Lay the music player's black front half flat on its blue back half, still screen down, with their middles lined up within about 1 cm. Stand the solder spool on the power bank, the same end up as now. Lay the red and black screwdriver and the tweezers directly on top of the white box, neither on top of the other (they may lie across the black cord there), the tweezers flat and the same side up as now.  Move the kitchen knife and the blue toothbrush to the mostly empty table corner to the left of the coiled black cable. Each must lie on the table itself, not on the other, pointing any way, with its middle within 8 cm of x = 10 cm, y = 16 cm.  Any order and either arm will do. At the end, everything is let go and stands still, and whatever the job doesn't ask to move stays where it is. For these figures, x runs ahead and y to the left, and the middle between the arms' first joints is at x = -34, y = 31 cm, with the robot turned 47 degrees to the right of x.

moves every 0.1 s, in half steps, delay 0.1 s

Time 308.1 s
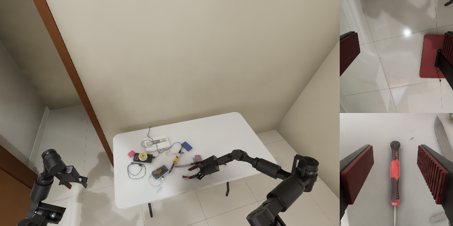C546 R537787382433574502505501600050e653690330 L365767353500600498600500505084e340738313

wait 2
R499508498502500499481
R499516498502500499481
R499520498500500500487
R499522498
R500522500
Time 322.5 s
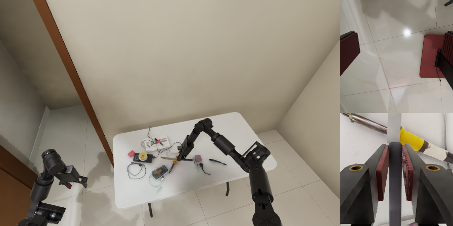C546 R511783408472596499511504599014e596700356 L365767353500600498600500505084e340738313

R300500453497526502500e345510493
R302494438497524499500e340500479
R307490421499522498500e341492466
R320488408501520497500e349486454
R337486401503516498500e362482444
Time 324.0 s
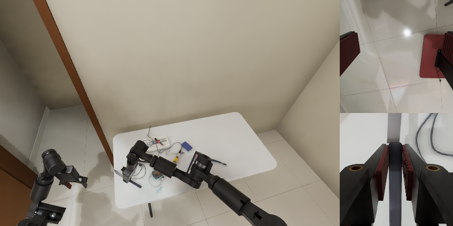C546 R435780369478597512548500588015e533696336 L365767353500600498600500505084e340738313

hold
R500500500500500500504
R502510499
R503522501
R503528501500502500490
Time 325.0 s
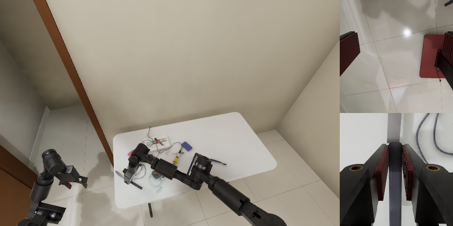C546 R436787370477597512549501587015e534699336 L365767353500600498600500505084e340738313

R502528499
R502528499500500500504
R502528499
R502528499
R500520500500500500490e497496499
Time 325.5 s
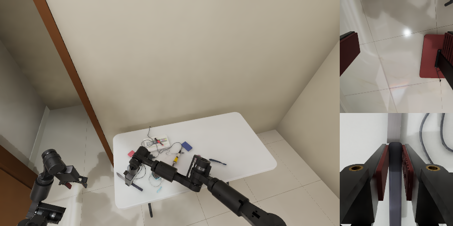C546 R436794370478597512549501587015e533701334 L365767353500600498600500505084e340738313

R500516500e497494499
R501510502500500500504
R502508499
R500504500500500500516
R500502500500500500515
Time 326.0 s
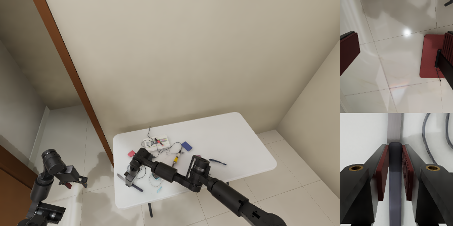C546 R437797370478597512549501587015e533701334 L365767353500600498600500505084e340738313

R500476500500500500513
R500452500
R515430504500510500511
R533416513500520500511
R556414522502528499509
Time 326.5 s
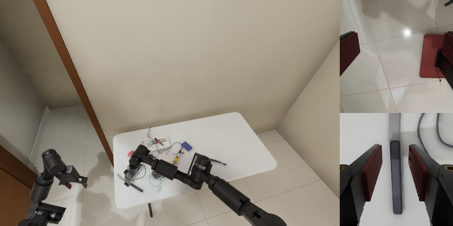C546 R439785370479597513556501583036e536699338 L365767353500600498600500505084e340738313

R573414525502534499500
R549450518503518501500
R516484509
hold
hold
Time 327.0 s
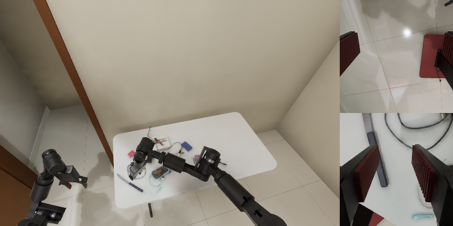C546 R449774374481597517568500574038e545697345 L365767353500600498600500505084e340738313

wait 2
R507502507498502501500e505502504
R527508528497508502500e526508513
R555514552496516505500e555516527
R587520576497522507500e587524538
R620526592497526507500e616530541
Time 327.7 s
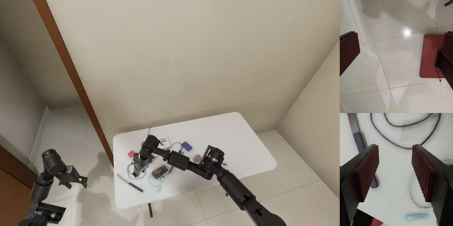C546 R456776380480597516573503569038e553699348 L365767353500600498600500505084e340738313

R649532596496530505500e638530538
R676534593496532505500e659526529
R697536581498532504500e672520517
R711534566500532500500e676510502
R714530547501530494500e669496488
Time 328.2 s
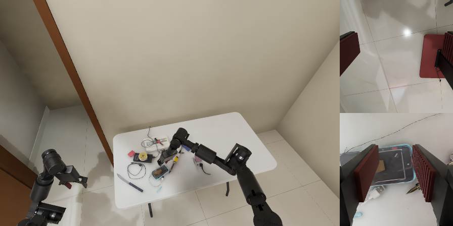C546 R497784402480596519588509546038e588705355 L365767353500600498600500505084e340738313

R708524527502526492500e658484476
R694520507502522492500e644474469
R672514493503518491500e624468465
R642508484502512489500e598466466
R604504485500508493500e570472474
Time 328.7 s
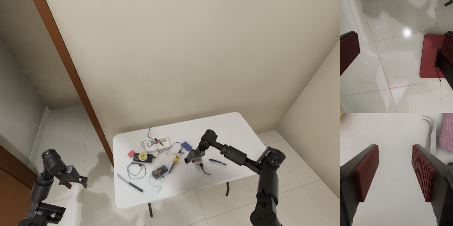C546 R543788405491597524596503527038e623700350 L365767353500600498600500505084e340738313

R562502491499506496500e542482483
R527502496e517492493
R506500498
hold
hold
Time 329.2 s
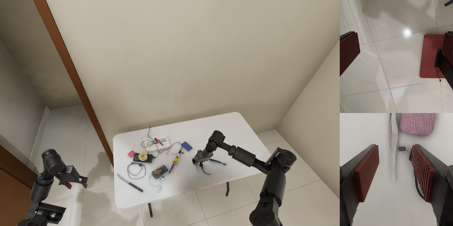C546 R554788404494597525597500524038e632697346 L365767353500600498600500505084e340738313

hold
hold
R499508496500500500485
R499514491500500500485
R500512490500500500489
R500512493
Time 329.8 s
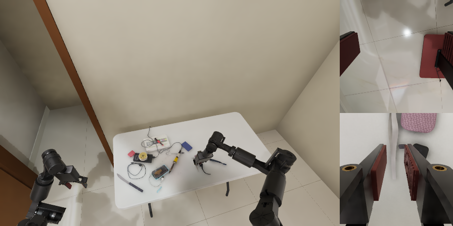C546 R555790403494597524597500524020e632697346 L365767353500600498600500505084e340738313

R500516493
R500512493
R499512496
R499514498
R501516497
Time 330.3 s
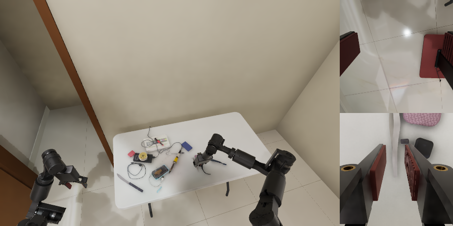C546 R554793401494597525597500524021e632699346 L365767353500600498600500505084e340738313

R499514498
R500514500
R500512500
R500510500
R500506500
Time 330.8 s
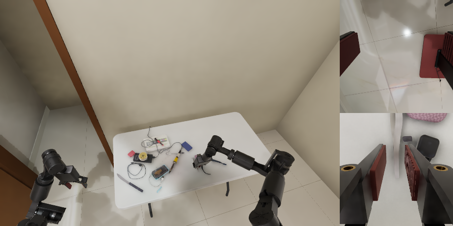C546 R554796401494597525597500524021e632700345 L365767353500600498600500505084e340738313

R500506500
R500508500
R500506500
R501504502
R501504502
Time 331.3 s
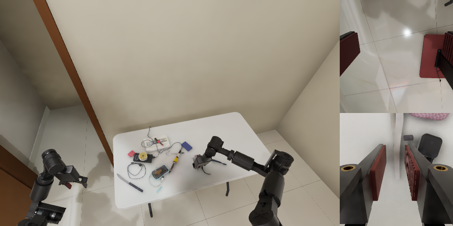C546 R554798401494597525597500524021e632701345 L365767353500600498600500505084e340738313

R500504500
R500504500
R500504500
R500504500
R500504500
R500500500
R500500500
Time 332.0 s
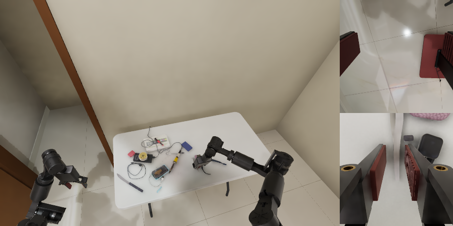C546 R554798401494597525597500524021e632701345 L365767353500600498600500505084e340738313

R502500499
R502498499
hold
R500500500500500500496
R500502500
R500502500500500500491
R502500499500500500493
hold
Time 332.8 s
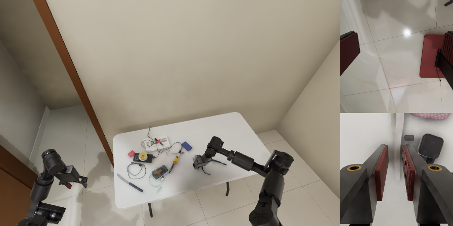C546 R554798401494597525597500524014e632701345 L365767353500600498600500505084e340738313

hold
R500502500
R500504500
R500504500500500500495
R500502500500500500495
R502498496
hold
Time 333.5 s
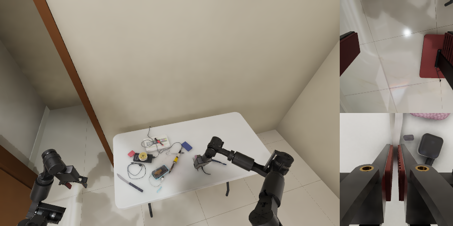C546 R554798401494597525597500524005e632701345 L365767353500600498600500505084e340738313

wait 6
R500500500500500500509
R500502500500500500509
R501502502500500500508
R500504500
hold
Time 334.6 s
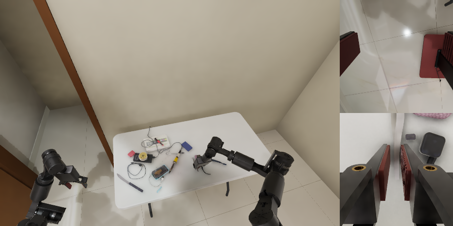C546 R553798400493597525597501524012e632701345 L365767353500600498600500505084e340738313

hold
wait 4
R501502502500500500494
R501502502500500500494
hold
hold
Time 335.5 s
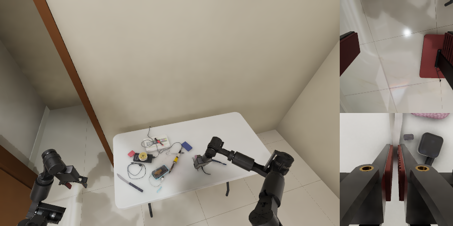C546 R554798401494597525597500524005e632701345 L365767353500600498600500505084e340738313

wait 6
R500498500
R500494500502500499500
R500466500
R501438502
R498452504
R498482504
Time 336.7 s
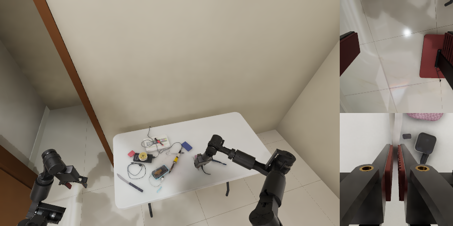C546 R554792400494597525597500524005e632699345 L365767353500600498600500505084e340738313

hold
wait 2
R492496510501498502500e495502503
R473490538505494504500e481510508
R449480574510492508500e464518515
R423468607514490513500e445526523
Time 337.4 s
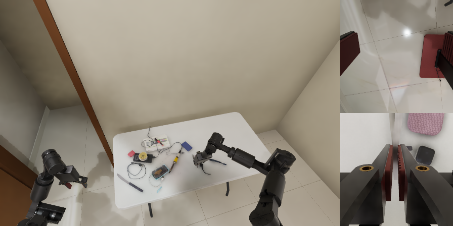C546 R551789405492596527596500527005e630699347 L365767353500600498600500505084e340738313

R408460627516486513500e429530527
R399456635517486515500e414530527
R393456634517486515500e402528526
R397462625517484510500e392524523
R396474606515482507500e387518519
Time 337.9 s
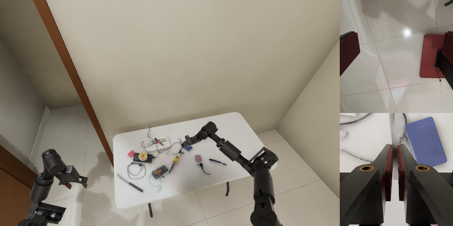C546 R528780438478589539591505542005e611705352 L365767353500600498600500505084e340738313

R400488584511482505500e385512513
R404504559507482503500e388508507
R409516534504480502500e396502501
R417524513502482499500e408498498
R430528500501484497500e422494496
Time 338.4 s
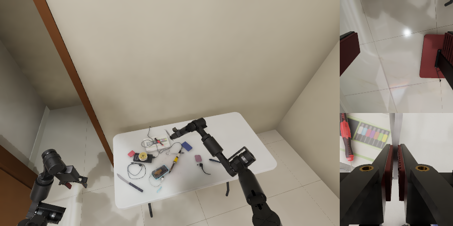C546 R503781455468586541580501560005e584708355 L365767353500600498600500505084e340738313

R444524493499486498500e441494495
R465516492499492498500e465498495
R485506496e486500497
R494500499
hold
